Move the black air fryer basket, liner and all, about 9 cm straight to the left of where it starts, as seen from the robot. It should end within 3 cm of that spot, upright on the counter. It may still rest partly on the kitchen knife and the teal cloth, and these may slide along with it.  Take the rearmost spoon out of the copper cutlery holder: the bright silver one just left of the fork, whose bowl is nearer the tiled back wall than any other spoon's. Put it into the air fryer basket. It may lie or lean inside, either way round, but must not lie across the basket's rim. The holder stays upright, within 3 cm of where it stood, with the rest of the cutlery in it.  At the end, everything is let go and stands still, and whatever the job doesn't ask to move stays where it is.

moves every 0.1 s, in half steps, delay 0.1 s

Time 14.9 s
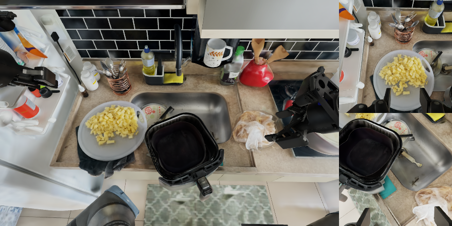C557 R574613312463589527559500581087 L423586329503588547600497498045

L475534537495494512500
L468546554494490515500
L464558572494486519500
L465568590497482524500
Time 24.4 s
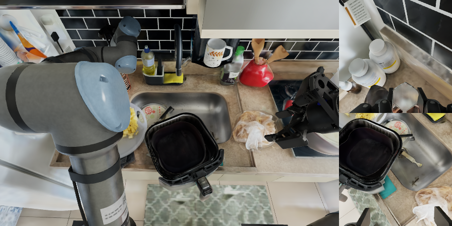C557 R574613312464589527559500581087 L422654426444578528568524569037

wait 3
L497488504
L496478509504500503490
L493466513
L494460515506500503490
L493454513509500504490
L495448512512500505490
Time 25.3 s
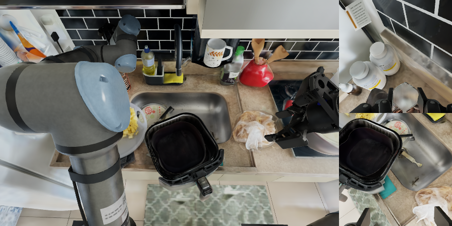C557 R574613312464589527559500581087 L422652427444578528568524569037

L494444510515500506490
L496448509513500507490
L499448503516500507490
L502448499516500507490
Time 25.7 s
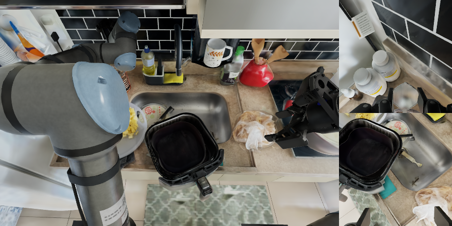C557 R574613312464589527559500581087 L421646428442575532568522570037

L503446496518500508490
L504448495518500508490
L505448493521500509490
L504448491521500509490
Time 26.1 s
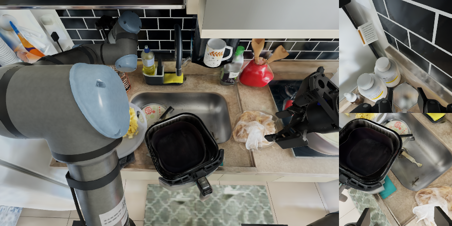C557 R574613312464589527559500581087 L421641428440571537567519572037

L506446490522500511490
L506450490521500509490
L507450487521500509490
L509450484521500509490
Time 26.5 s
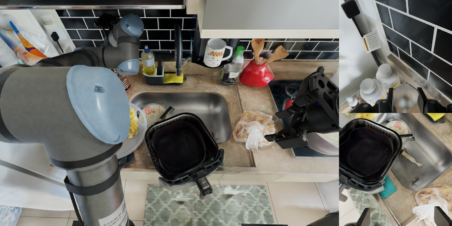C557 R574613312464589527559500581087 L422636427437565543566516573037

L512450480521500509490
L512454480519500510490
L513456477519500510490
L513456474519500510490
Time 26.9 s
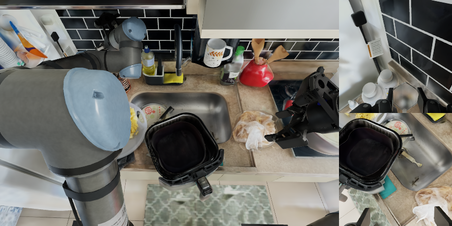C557 R574613312464589527559500581087 L423631425435559548566512574037

L515456473521500509490
L513458474518500508490
L515458473520500507490
L514458472521500509490
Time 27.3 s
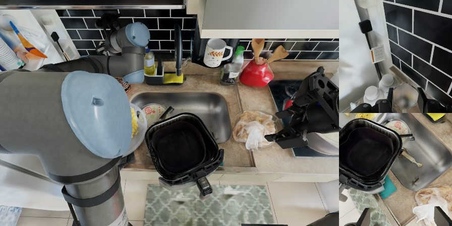C557 R574613312464589527559500581087 L425626422433553552565509575037

L516458471521500509490
L515460473519500510490
L514460472518500508490
L516462471518500508490
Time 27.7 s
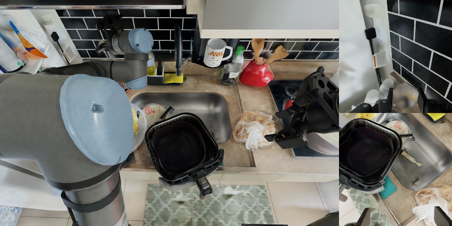C557 R574613312464589527559500581087 L426622419431546556565505576037

L517460468518500508490
L516464471517500507490
L517464468516500507490
L518464467516500507490
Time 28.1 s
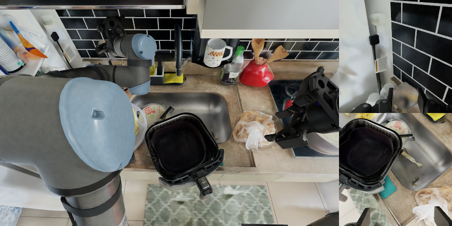C557 R574613312464589527559500581087 L428618415430540559565502576037

L520464466516500507490
L518468467516500507490
L518468467516500507490
L518466467516500507490
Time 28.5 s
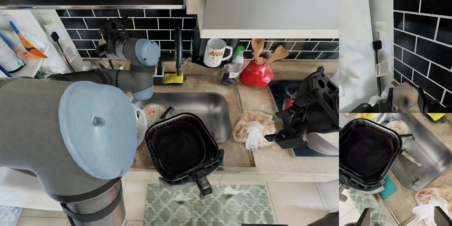C557 R574613312464589527559500581087 L430614411429533562565499576037

L517466465517500507490
L517468468515500506490
L518468467515500506490
L518466467516500507490
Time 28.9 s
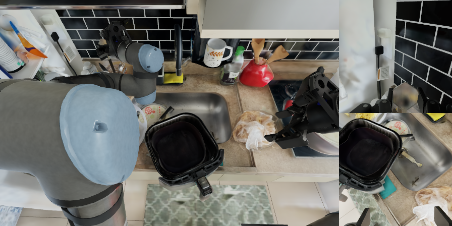C557 R574613312464589527559500581087 L432612408428528563565497576037

L519466464516498507490
L518468467516498507490
L513476474512500505490
L509484484508500502490
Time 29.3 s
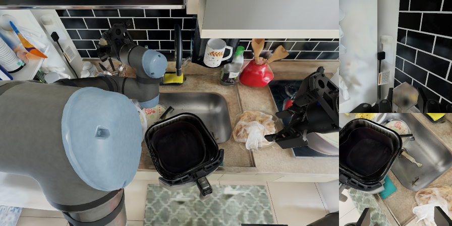C557 R574613312464589527559500581087 L434608404427522565565494576037

L506490490
L503494494
L501494497
L501494497
